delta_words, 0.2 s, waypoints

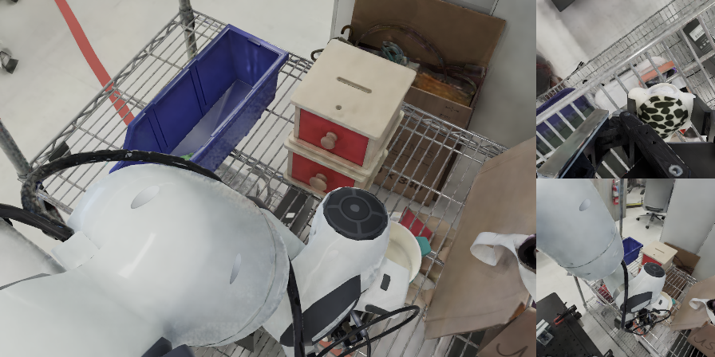R 87 877 296, -1 100 0, -42 -1 91, 53. Camera 907, 0 85 53, 100 0 0

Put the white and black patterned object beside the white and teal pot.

R right 12 down 18 away 7 ccw 1 close 41
